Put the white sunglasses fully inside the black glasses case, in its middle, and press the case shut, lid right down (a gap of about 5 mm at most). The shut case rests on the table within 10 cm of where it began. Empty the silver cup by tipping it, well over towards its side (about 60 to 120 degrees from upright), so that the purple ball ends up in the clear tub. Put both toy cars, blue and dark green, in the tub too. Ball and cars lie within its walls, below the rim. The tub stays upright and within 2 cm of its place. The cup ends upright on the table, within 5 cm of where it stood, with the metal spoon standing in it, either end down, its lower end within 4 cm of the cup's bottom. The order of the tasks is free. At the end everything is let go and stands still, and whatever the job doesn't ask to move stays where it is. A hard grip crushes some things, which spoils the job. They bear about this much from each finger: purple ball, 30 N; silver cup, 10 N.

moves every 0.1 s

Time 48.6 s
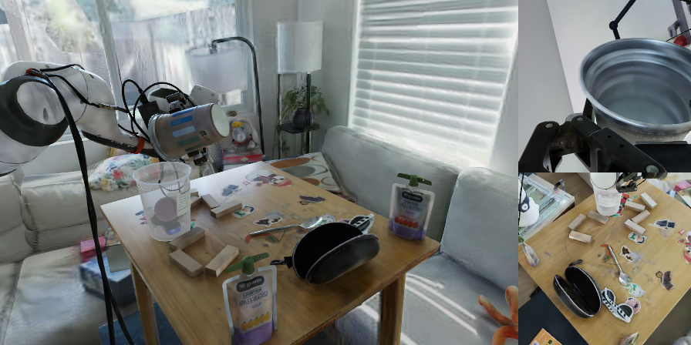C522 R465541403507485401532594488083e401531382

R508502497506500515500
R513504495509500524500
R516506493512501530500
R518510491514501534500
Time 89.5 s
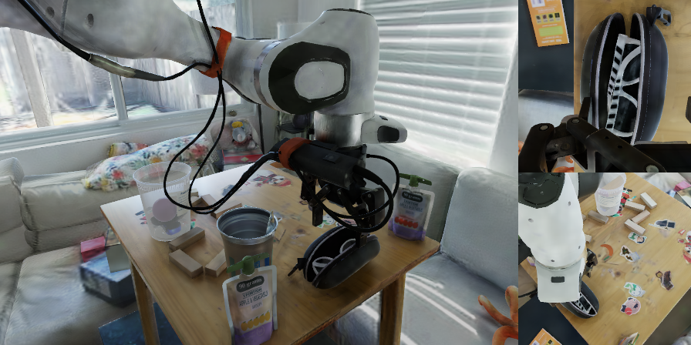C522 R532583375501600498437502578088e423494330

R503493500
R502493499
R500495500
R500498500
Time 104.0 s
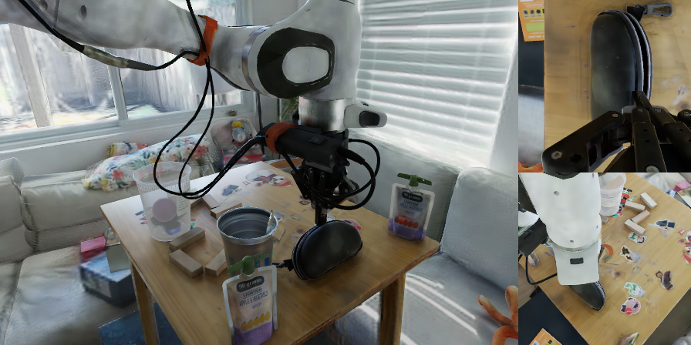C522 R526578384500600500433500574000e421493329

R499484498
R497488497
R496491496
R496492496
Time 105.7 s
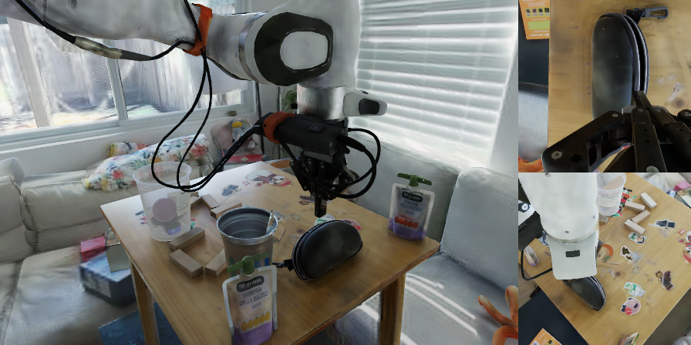C522 R526574383500600500432500573000e420492328

hold
hold
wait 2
R501507501
R501513501
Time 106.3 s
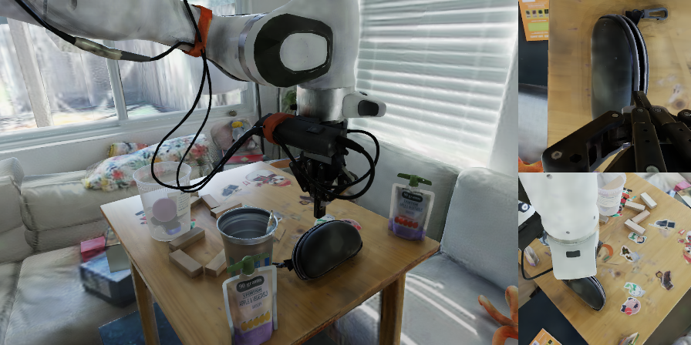C522 R525575383500600499432500574000e420493328

R501514502
R503513503
R504512503
R504508503
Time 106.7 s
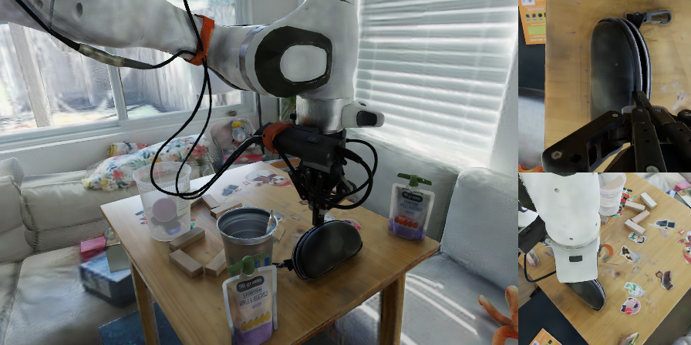C522 R525579382499600498432501574000e420493329

R504508503
R503508504
R503509503
R503512503
R504514503
R504514502
R504514502
R504514502
R504514501
R504514501
R505513501
R505513501
R505513501
R505513501
R505513501
R505513501
R505513501
R505513501
R505513501
R505513501
R505513501
R505513501
R505513501
R505513501
R505513501
R505513501
R505513501
R505511501
R505509501
R505506501
R505504500
R505502500
R505500500
R505497500
R505494500
R505487500
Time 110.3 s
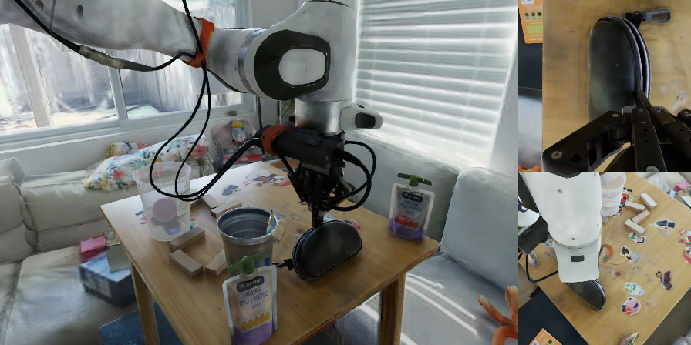C522 R525579383499600498432501573000e420493329

R505480500
R504481500
R502485500
R501490499
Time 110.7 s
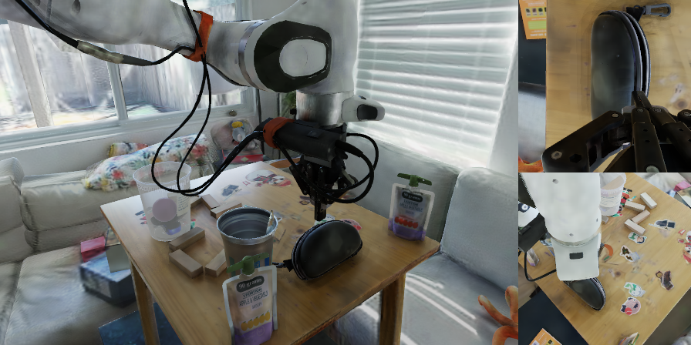C522 R526576384501600499432501574000e420493328

R500493498
R500494498
R500494498
R500494498
R500495499
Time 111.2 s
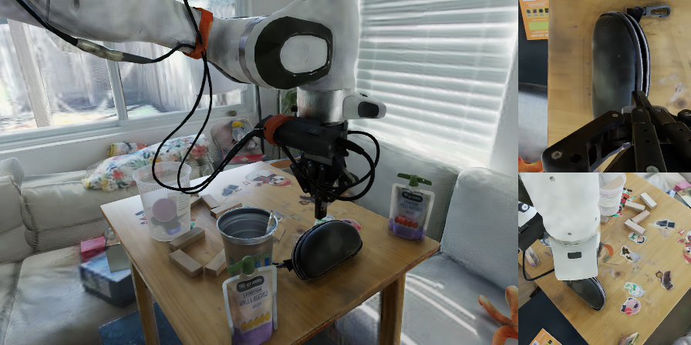C522 R526575383500600499433501574000e420493328

R500497500
hold
hold
hold
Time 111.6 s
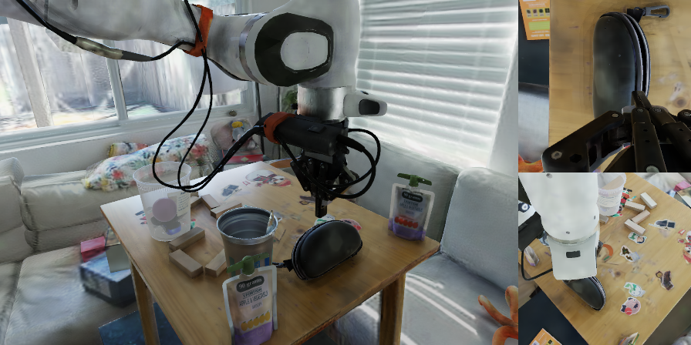C522 R526574383500600500433501574000e420493328

hold
hold
hold
hold
R500495499500500500514
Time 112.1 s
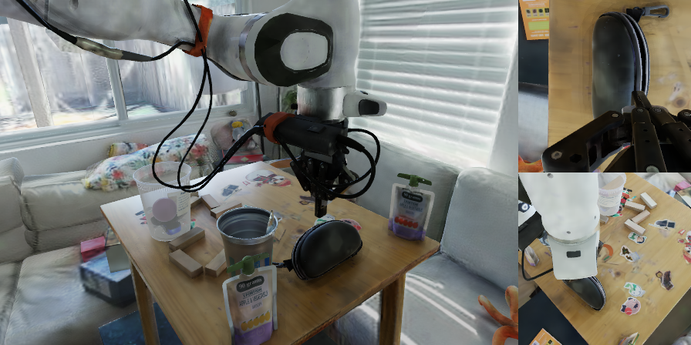C522 R526574383500600500433500574001e420493328

R501489499500500500514
R501483498500500500527
R502479498500500500518
R502478498500500500530
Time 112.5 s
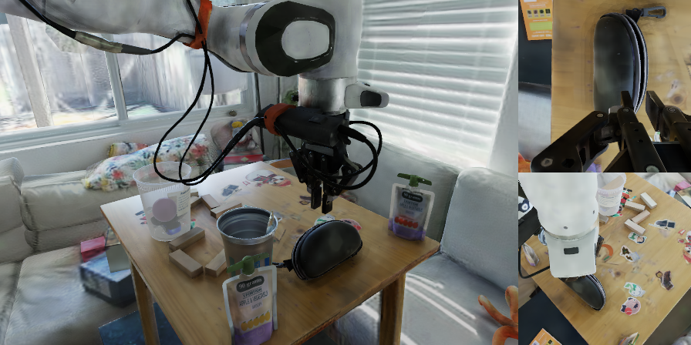C522 R526570383500600500433500574025e420492327

R502478498500500500524
R503479498500500500530
R503479498500500499522
R503480498499499499528
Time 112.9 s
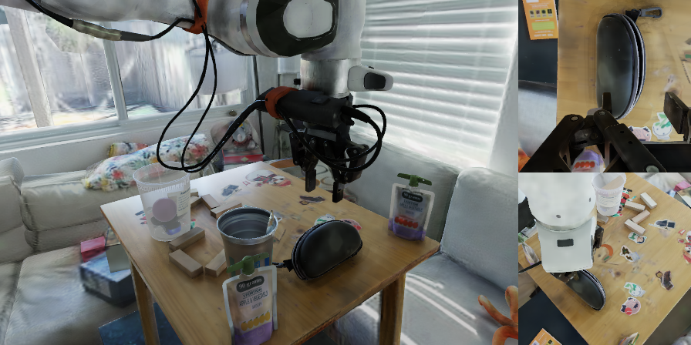C522 R527564382500600500433500574058e420492327

R502480497499499500520
R502480497499499500526
R503480497500499500517
R503486498500499500513
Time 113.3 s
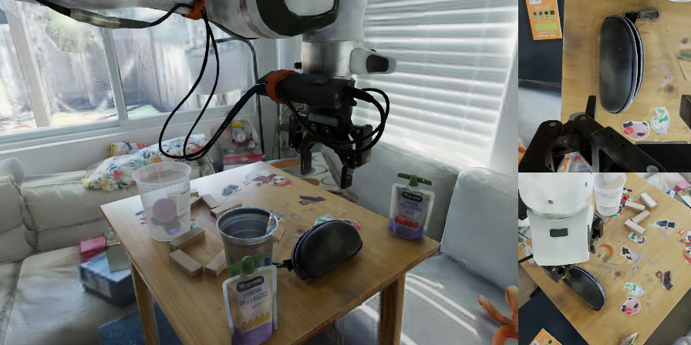C522 R527558381500600500433500574084e420492327

R503492499500499500508
R502497501
R502500501
R502501501
R502501501
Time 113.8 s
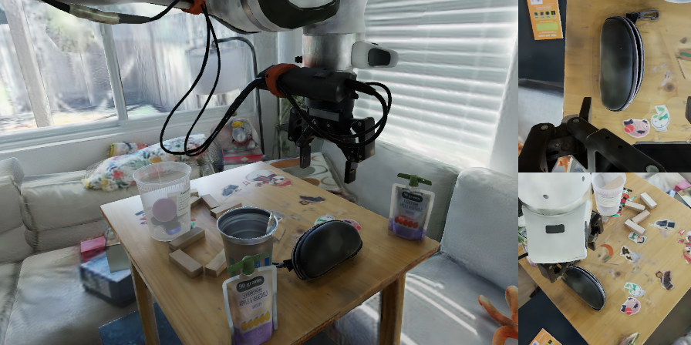C522 R527557381500600500433500574088e420492327

R502501502
R502501502
R502501501
R501501501
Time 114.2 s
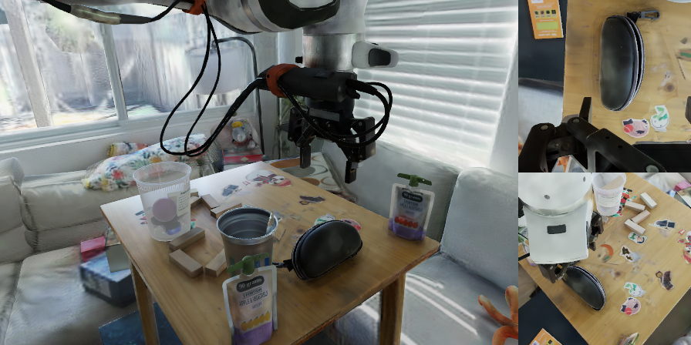C522 R527557381500600500432500574088e420492327

hold
hold
hold
hold
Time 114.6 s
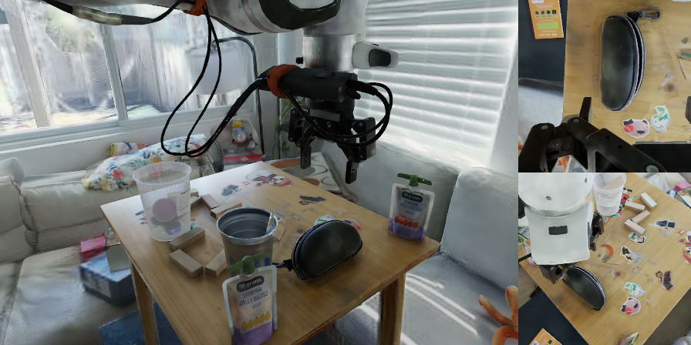C522 R527557381500600499432501574088e420493327

hold
hold
hold
hold
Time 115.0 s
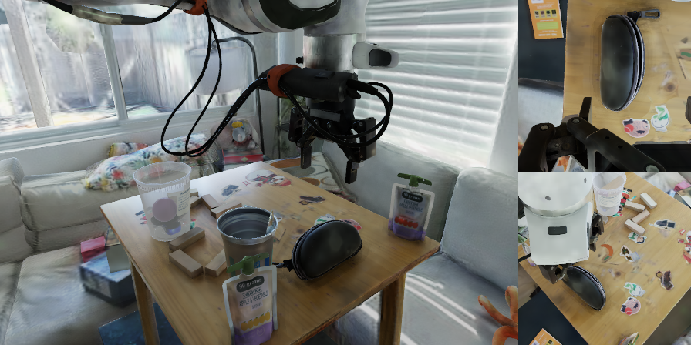C522 R527557381500600500433500574088e420493327

hold
hold
hold
hold
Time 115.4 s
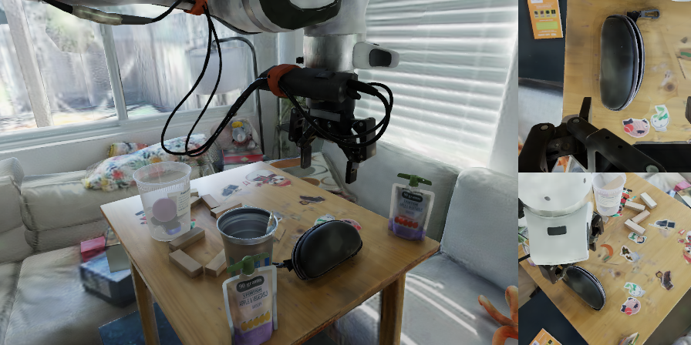C522 R527557381500600500433500574088e420493327

done
